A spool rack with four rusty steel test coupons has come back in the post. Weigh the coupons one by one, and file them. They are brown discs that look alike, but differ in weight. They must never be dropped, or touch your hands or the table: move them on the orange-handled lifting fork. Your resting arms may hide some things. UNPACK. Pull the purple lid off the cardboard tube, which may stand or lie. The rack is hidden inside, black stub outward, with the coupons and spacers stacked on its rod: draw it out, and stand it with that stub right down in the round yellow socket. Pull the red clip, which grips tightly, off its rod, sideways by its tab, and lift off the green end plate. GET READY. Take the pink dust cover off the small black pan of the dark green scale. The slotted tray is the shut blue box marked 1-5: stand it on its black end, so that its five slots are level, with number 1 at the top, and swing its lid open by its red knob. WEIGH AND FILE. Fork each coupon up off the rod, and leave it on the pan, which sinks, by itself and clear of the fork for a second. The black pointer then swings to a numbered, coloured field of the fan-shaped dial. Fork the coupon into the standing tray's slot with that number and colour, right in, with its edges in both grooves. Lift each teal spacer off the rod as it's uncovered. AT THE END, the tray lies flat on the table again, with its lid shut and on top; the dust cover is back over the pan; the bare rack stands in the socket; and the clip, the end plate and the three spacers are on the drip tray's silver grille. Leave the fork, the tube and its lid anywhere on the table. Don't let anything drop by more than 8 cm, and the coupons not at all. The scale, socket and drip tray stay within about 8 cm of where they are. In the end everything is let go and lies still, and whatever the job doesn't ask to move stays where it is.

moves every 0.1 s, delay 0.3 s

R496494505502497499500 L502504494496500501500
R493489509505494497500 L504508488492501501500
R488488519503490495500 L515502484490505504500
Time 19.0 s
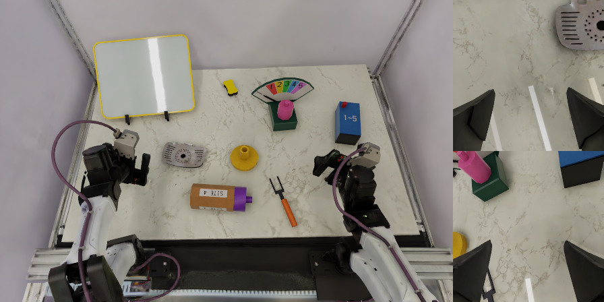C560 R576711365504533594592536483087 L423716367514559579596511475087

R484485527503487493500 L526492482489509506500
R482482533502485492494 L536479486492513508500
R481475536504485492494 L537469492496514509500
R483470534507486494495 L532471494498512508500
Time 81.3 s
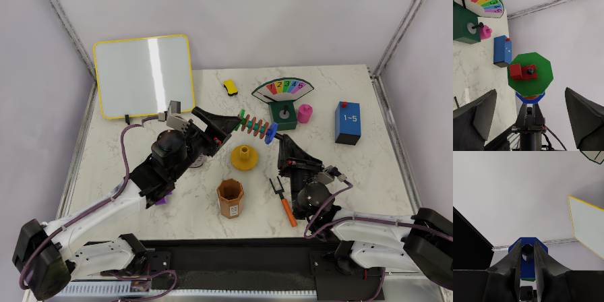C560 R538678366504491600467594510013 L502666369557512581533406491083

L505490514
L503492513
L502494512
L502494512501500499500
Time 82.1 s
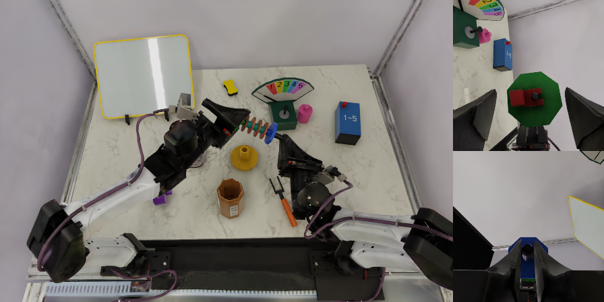C560 R538678366503491600467594510013 L506667375557512581532406491083

L497498505
L498498505
L498498505
L498498505
L498498505
L498498504
L498499502
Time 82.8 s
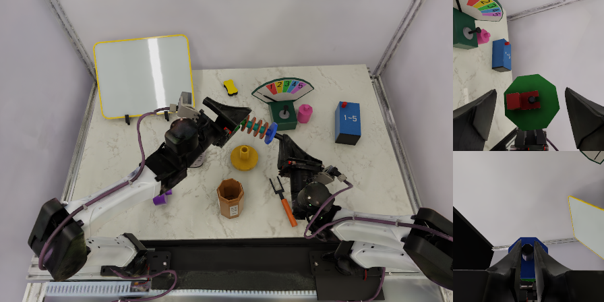C560 R538678366503491600467594510013 L507666375557511581532406491083

hold
hold
hold
hold
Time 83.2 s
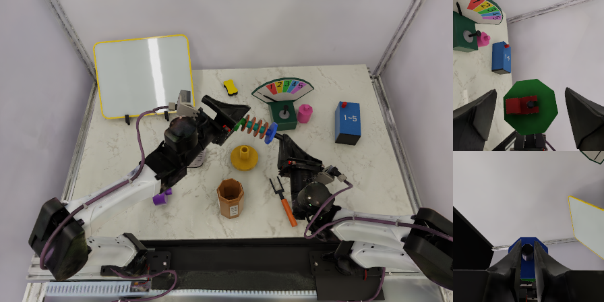C560 R538677366503491600467594510013 L506666377556511582532406491083

L501501499499500501460
L501501499499500501460
L501501499499500501460
L500501499500500501460
L500501499500500501460
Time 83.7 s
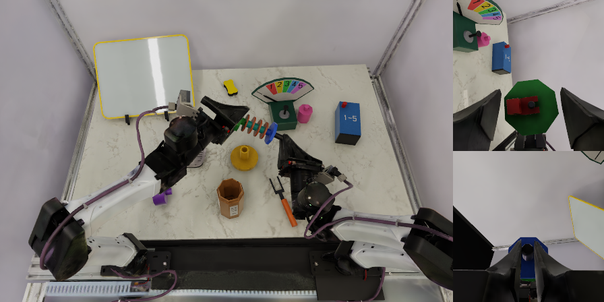C560 R538677366504491600467594510013 L506666377556511582532406491060

L500501499500500501460
hold
hold
hold
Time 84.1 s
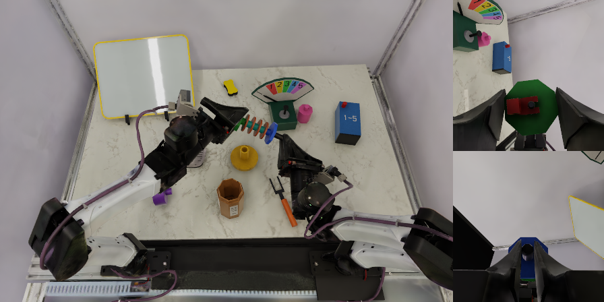C560 R538677366504491600467594510013 L506666377556512582532406491060

hold
R500500501500500500528
R500500501500500500528
R500501500499500500525
R500508501497500497500 L500494501
R500511501497500495500 L501492501503500497490
R500511501497500495500 L501491501503500497490
R500510500497500495500 L501492501502500497490
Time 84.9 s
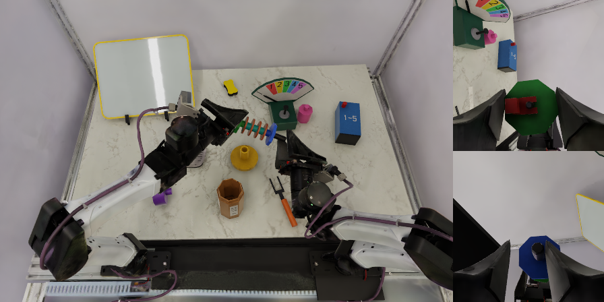C560 R538674366504488599463592512041 L505668376556515582535407494060

R504512498497502494500 L501492501502500497490
R509513496497504494500 L501492501502500497490
R514514490497504495500 L501493500502500498490
R516517485497504495500 L500495500
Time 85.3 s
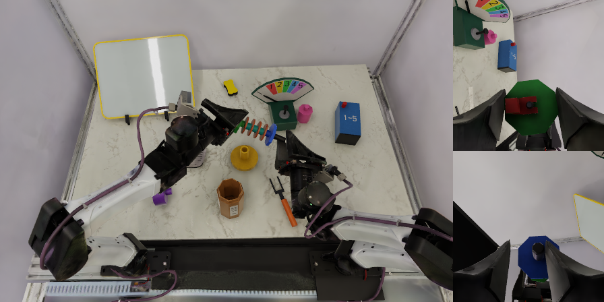C560 R537676366503490599464593511041 L505668376556515582535406493060

R518520483497504494500 L500497500
R516520486497504493500 L500497501
R513520490496504493500
R510518492497502493500
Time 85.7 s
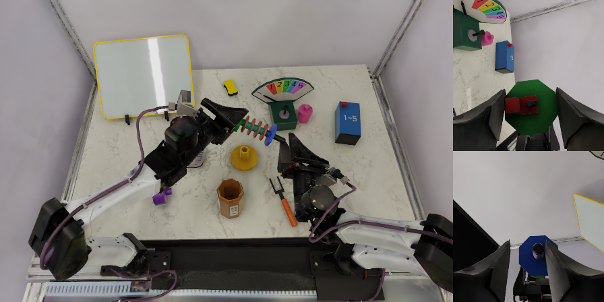C560 R540675363504489599463592511041 L506667377556513582534406492060

R506519492497500493500
R505521491497500493500
R503520491497499493500
R503519491497499493500
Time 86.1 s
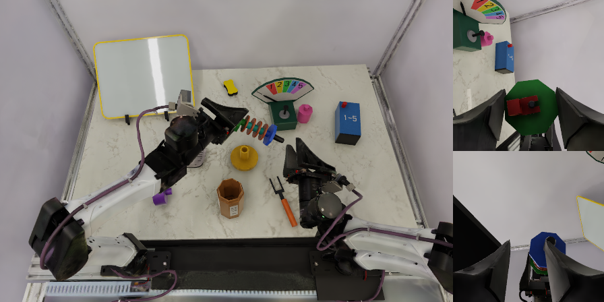C560 R544675359506489599461591513041 L506667377556513582534406492060

R503518494497500493500
R502519497497500492500
R500521499496501491500
R499522500496501490500
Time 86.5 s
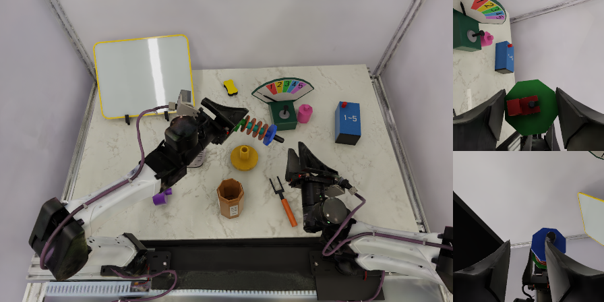C560 R544675356504488599459590513041 L506667377556513582534406492060

R499521500496501490500
R499520500496501491500
R499517500497501492500
R500511500498501495500
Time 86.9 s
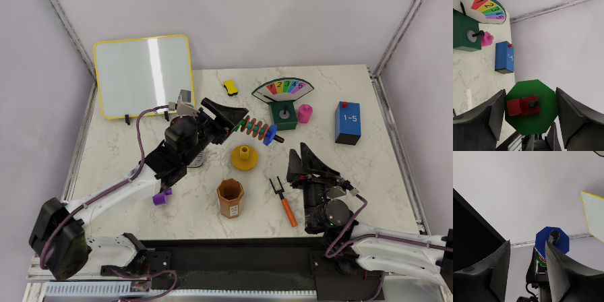C560 R545675356504487599458590513041 L506666377556513582534406492060

R500505500499500497500
hold
R500498500
hold
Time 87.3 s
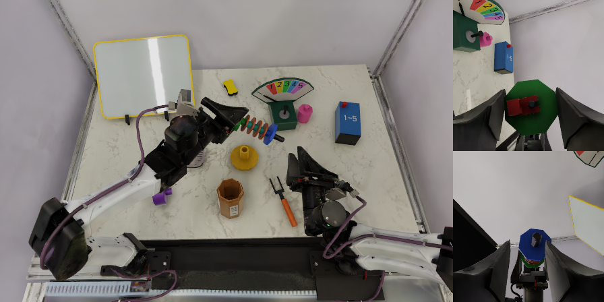C560 R545680356504490599466593510041 L506666377556512582533406491060

hold
R500498500
hold
hold
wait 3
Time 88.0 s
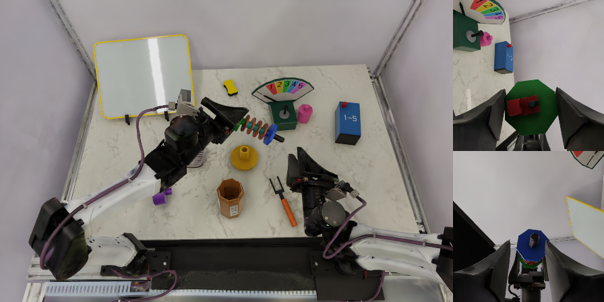C560 R545680356504491600467594510041 L506666377556513582533406492060

R493510501497496495500 L498505501500499503490
R487522502493492489500 L496510502500498507490
R488525504491488486500 L496514504502496515490
R492524506490485486500 L495517507503495522490
R499516508490484488500 L497516509505494526490
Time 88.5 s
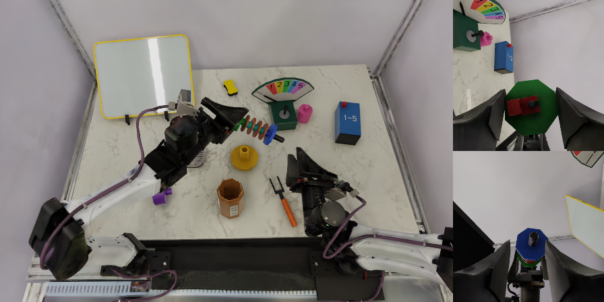C560 R544681356501492600469595508041 L506666377556513582534406492060

R500510509490483489500 L499516508505495529490
R500506511491482489500 L500518507505495531490
R500503511491482488500 L499519507505495532490
R501503511492481487505 L497519507505494532490
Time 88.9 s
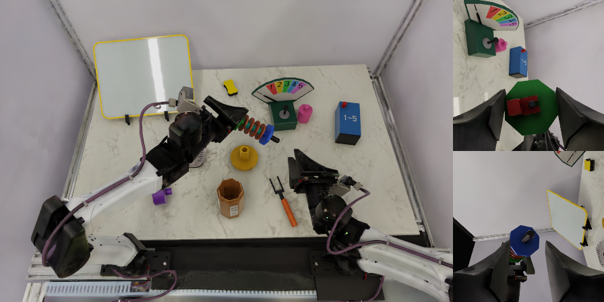C560 R546687358491499600480598499041 L505669379549520585550414491060

R501500510493480486505 L496519507505494532490
R504500511494480483508 L496519507505494533490
R506503514493480481505 L495518508505494533490
R510505517492480479509 L495517508505494533490
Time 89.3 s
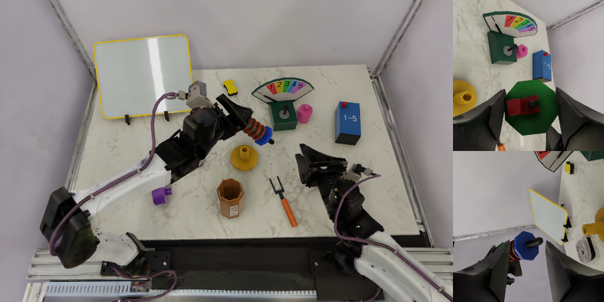C560 R552690364482512598492599486045 L507671381540527588570430490060

R514505519492481478506 L494517507505493534490
R517505520492481478509 L494517507505493534490
R519505520492482478506 L493517506505493534490
R520505521492482478509 L493516506505493534490
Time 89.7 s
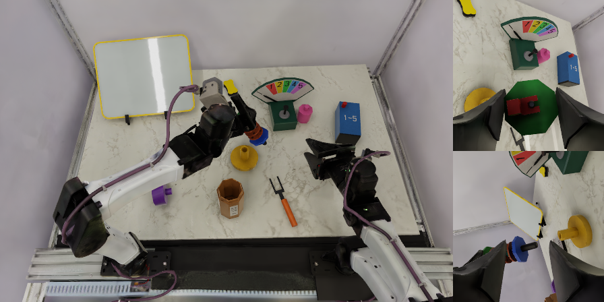C560 R559696370475530592511595472054 L509674384529532590586450490060

R521506521491482478506 L491515507505493534490
R523506521491482477509 L496516507505494530490
R525508521490483477506 L499517506505495526490
R526509520490483477509 L497525502503496522490
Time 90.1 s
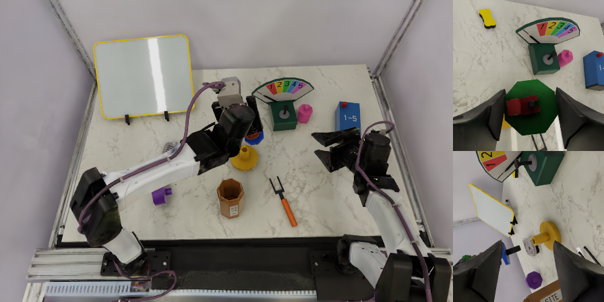C560 R565700376470547583529588461062 L511676386518533593595470492060

R527510520489483478506 L495530499501497518490
R528510520489483478509 L493521498501498513490
R529510520488484478506 L491515498501498510490
R531510520488485478509 L490514497500498509490
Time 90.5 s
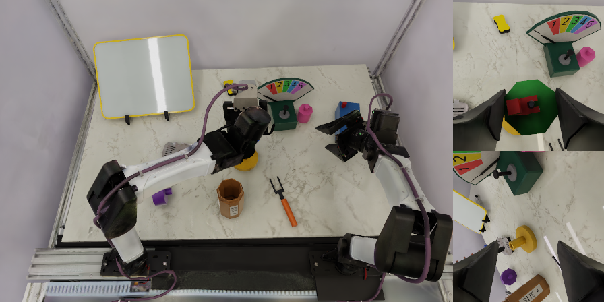C560 R572703383469563571550575457072 L513681388510533594599489493060

R532511519488485477506 L490515497500498509490
R533511518487486478506 L489516496499498509490
R533512517487486478500 L491515496499499509490
R532511516487487479500 L493510497499499506490
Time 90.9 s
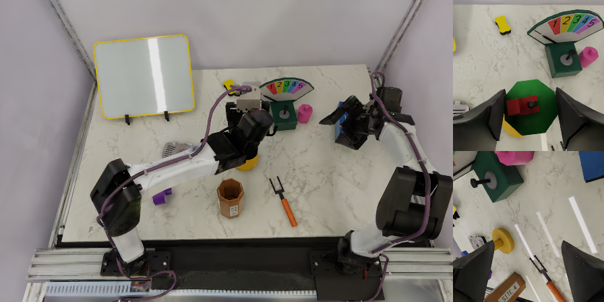C560 R579707391470576558569559458082 L513682388509531595599491494060

R531511515487487479500 L496505498499499504490
R530510514487487479500 L498502499
R530510514488488480500 L499502499
R527509513488488481500 L499502499
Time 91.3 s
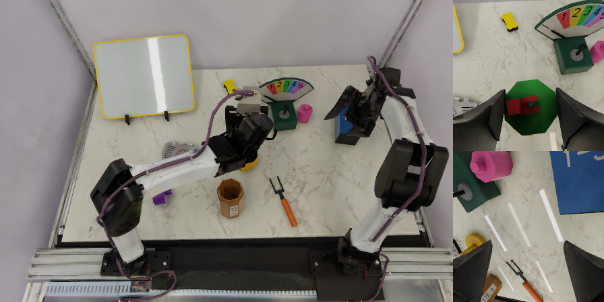C560 R587710398477587545583541462086 L511685388506532594600497495060

R524509512488488482500 L500502500
R521508512488488483500
R519507511489488483500
R517507510490489485500 L501498500
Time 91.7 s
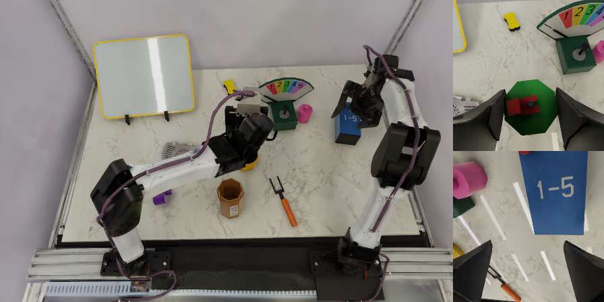C560 R596713405487593533591524467086 L511686387505532594600499496060

R515506509492491486500 L501496501
R513504509494493488500 L502495501
R511503506496494490500 L502495501
R507503505498496492500 L502495501
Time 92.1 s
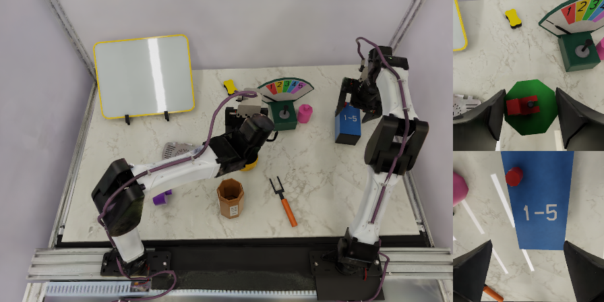C560 R601716411496597524597509477086 L510687387504534594600501496060

R504504504498497494500 L502495501
R503505506499498495500 L502496501
R502507508500498496500 L501497501
R502507508500498496500 L501498500
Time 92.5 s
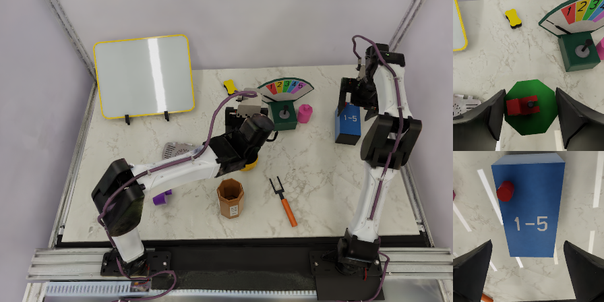C560 R603718412500598521598504480086 L510687387504534594600500496060

R501505508501498496500
R501503508501498496500
R501501508502498496500
R501499508502499496500
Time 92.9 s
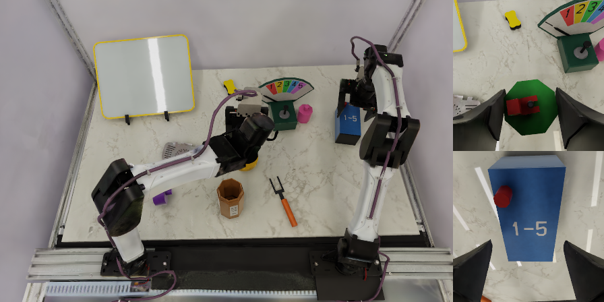C560 R604720413501598519598503481086 L511686387504533594600500496060

R502499508502499496500
R502498508502499496500
R502498508502499496500
R501499506502499497500
R501499503
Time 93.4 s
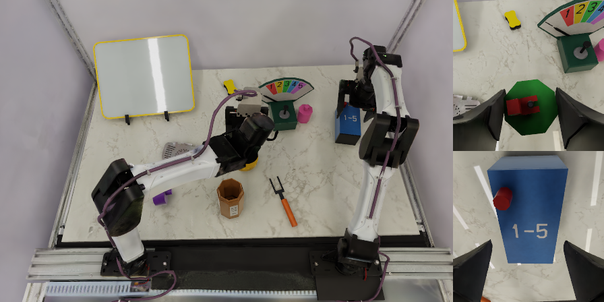C560 R603721413501598519598503481086 L511686387504533594600500496060

R501500502
R502500501
hold
hold
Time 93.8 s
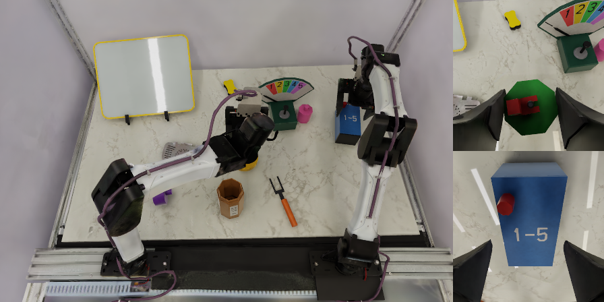C560 R603721414503598520598501482086 L511686387504533594600499496060

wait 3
R500502501501500500500 L501503501
R501504503502500499500 L501507501499501501490
R501511502 L502511501
R500516500 L503514502498501503490
R500517499 L503518502498500503490
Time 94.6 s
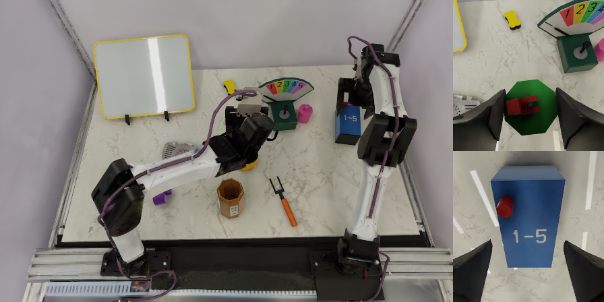C560 R604721415504598521598500482086 L511686387504533594600499496060

R501514500 L503521502498500504490
R501510502503500499500 L502518502498500504490
R502507504504500499500 L502513501
R502503503504500499500 L500512500498500503490
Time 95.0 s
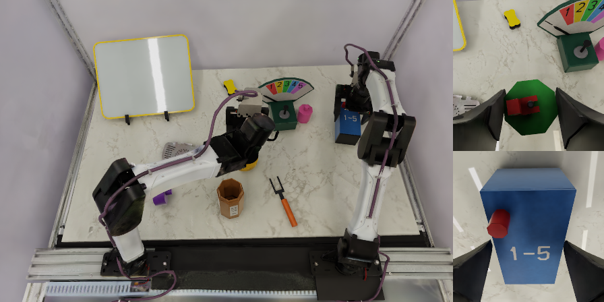C560 R604729414503598518598500482086 L511688388504534594600500496060

R501505499502500500500 L500512501498500503490
R501503496500500500500 L500512500498500503490
R501500496 L500512500498501503490
R501500496500500500500 L499512500498501503490
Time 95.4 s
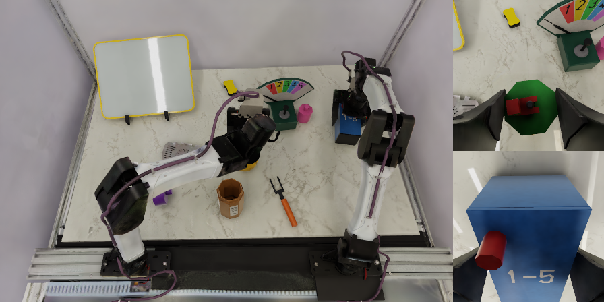C560 R603736414503598518598500483086 L512688388504534594600500496059

R501498497 L499511500498500503490
R501492501502500500500 L498511499498500503490
R502489503 L498511499498500503490
R502489503 L497511498498500504490
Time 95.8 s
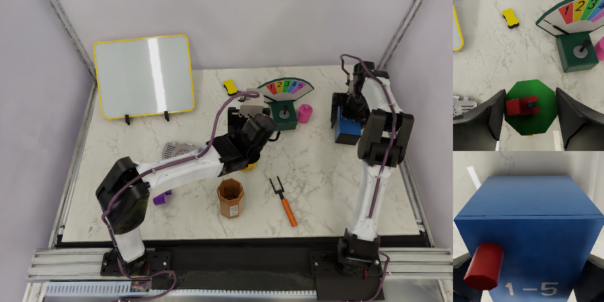C560 R603738414503598518599500483086 L512688388504534594600500496059

R502489503 L497511498498500504490
R502489503 L497510498498501504490
R502489503 L497511498498501504490
R502490502 L498510498498501503490
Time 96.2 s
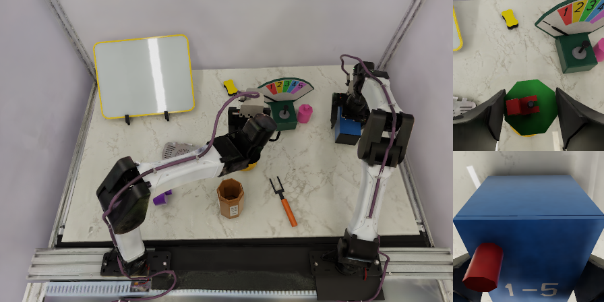C560 R603738414503598518599500483086 L512688389504533594600499496059

R502491502 L498510498498501503490
R501491501 L498510498498501503490
R501492501 L497510498498501503490
R501494499 L497510498497501503490
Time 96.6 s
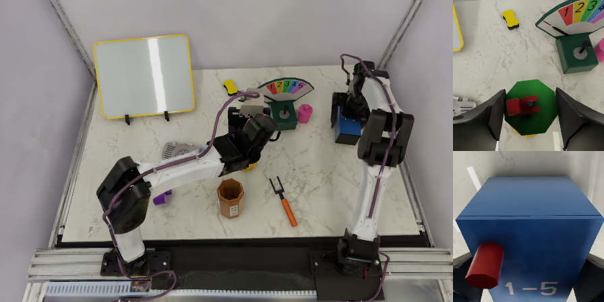C560 R603737414503598518599500483086 L512688389504533594600500496059

R500494499 L498509497497501503490
R500495499 L497509497497501503490
R500495500 L497510497497501503490
R500495500 L497510497497500503490
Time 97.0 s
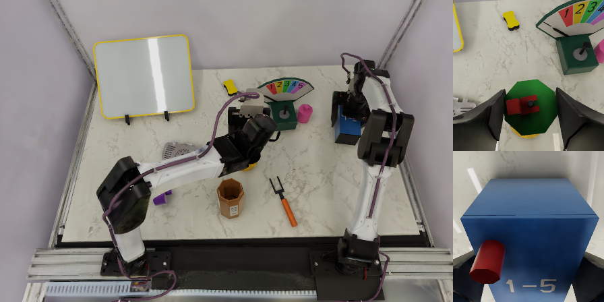C560 R604737414503598519599500483086 L512688389504532595600500496059

R500495501 L497510497497500503490
R500496501 L497509497497501503490
R500498501 L497510497497501503490
L498510497497501503490
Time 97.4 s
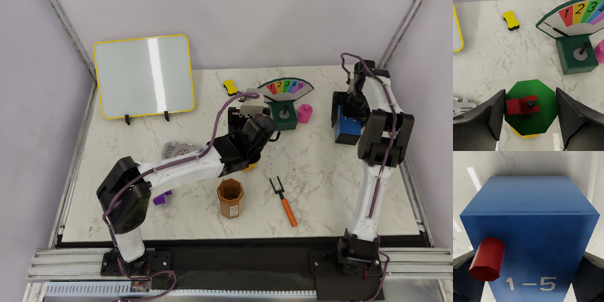C560 R604736414503598519599500483086 L512688389504532595600500496059

L497510497497501503490
L497510497497501503490
L497510497497501503490
L497510497497501503490
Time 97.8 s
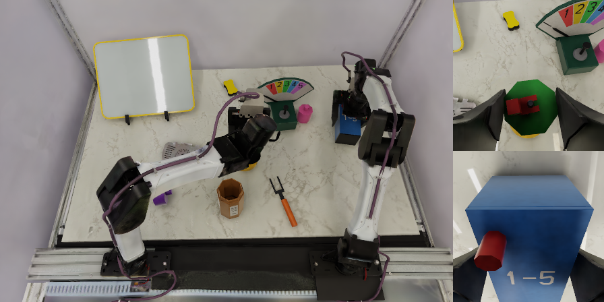C560 R604735414504598520599500483086 L512688389504532595600499496059

L497510497497501503490
L497510497497500503490
L497509497497500503490
R500502499 L497510497497501503490
R500502499500500500460 L497506497497501503490
R500502499500500500460 L496503496498501502490
R500502500500500500460 L495499496
R499502499500500500460 L495496496499501501490
R498499495498500500460 L495496496
R498496490496500501460 L495497496
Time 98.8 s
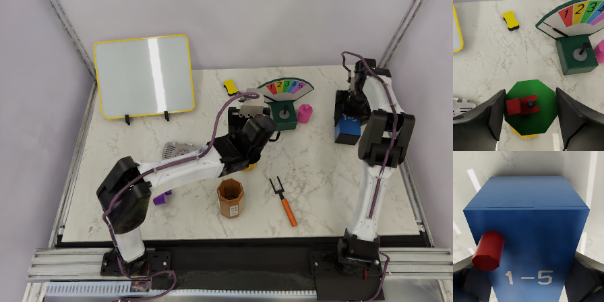C560 R604735415504598520599499483070 L512688389504532595600499496059

R499486494498500500490 L495497496
R500477499500500500490 L495497496
R502466511508500499490 L495497496
R505458523518500497490 L495497496
R504462522522500496490 L495496496
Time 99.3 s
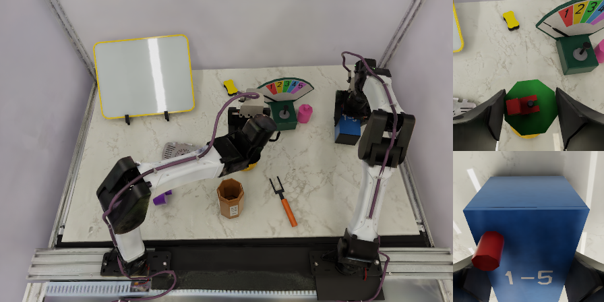C560 R604734413504598517599499483070 L512688389504532595600500496059

R502463519524500496490 L496497496
R502466518525500496490 L495497496
R503470521527500496490 L496497496
R503472524529500496490 L496497496
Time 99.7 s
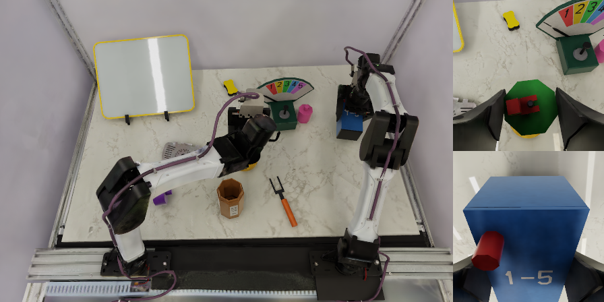C560 R604726415506595529599499483070 L512688389504532595600500496059

R502471526531499495490 L497496497
R502467529534499495490 L499496499
R502462532537499494490 L499496500
R502459534538499494490 L500496500
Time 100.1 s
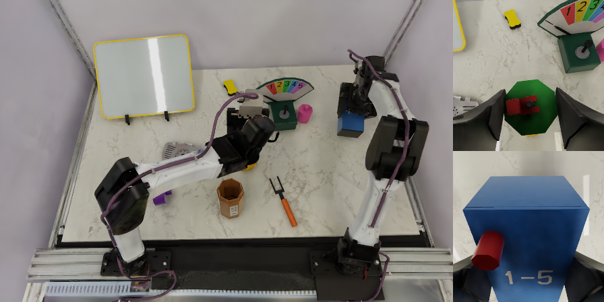C560 R604723415508590543598499483070 L511689388504533594600501496059

R501457536539499493490 L500496501
R501457538540499493490 L500496501
R499456537541499493490 L500496501
R498455537542499493490 L501496501
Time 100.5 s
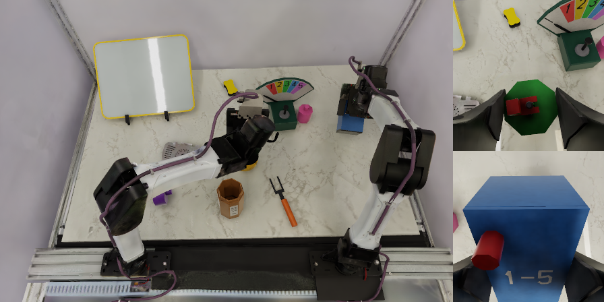C560 R604719417512577562598500482070 L511689388505534594600501495059

R496452538543499493490 L501496501
R494449539544499493490 L501496501
R493446539544499493490 L501496501
R492447538544499493490 L501497501
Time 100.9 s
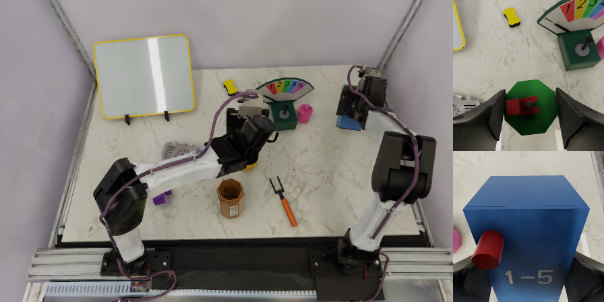C560 R604718421515557581598500482070 L511689387505534594600501495059

R493452536544500493490 L501497501
R493463534542500493490 L501497501
R492472530539501494490 L501497501
R492480528536500494490 L501497501
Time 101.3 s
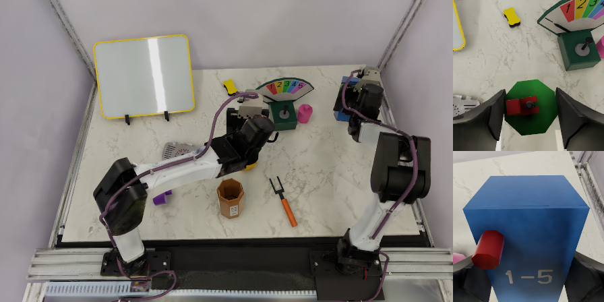C560 R602711428516533593599500483070 L511689387505534594600501495059

R491481526534500494490 L501497501
R492487521528500495490 L501497501
R494488517522500496490 L501497500
R496482515519501497490 L501497501
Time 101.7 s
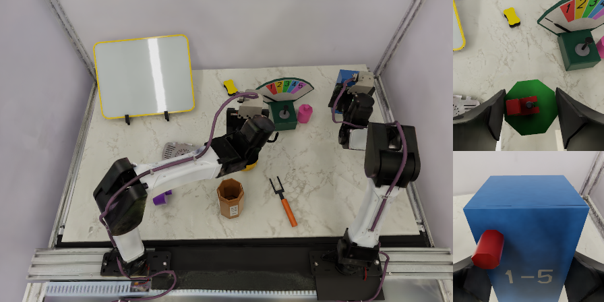C560 R601714436516510598599500484070 L511689387505534594600501495059

R497472513518501498490 L500497501
R497478510515501498490 L501497501
R496483508514500498490 L501497501
R496485508513500498490 L501497500
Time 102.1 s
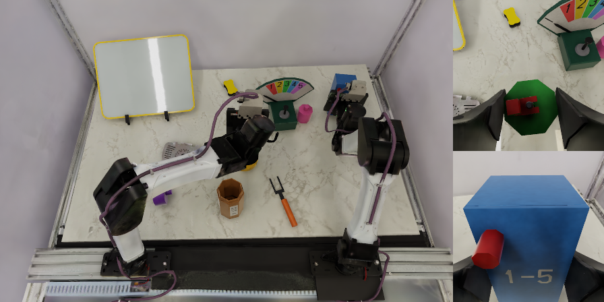C560 R600720439516501599599500484070 L511689387505534594600501495059

R496487508512500498490 L501497501
R496490507510500498490 L500497501
R496493506509500499490 L500497501
R496496506508500499490 L501497500
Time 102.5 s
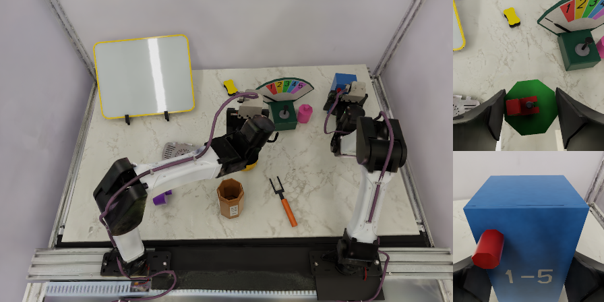C560 R600721440516498599599500484070 L511689387505534594600501495059

R496499505507500499490 L501497500
R496499505506500499490 L501497500
R496499504505500499490 L500497501
R495499504505500499490 L500497501
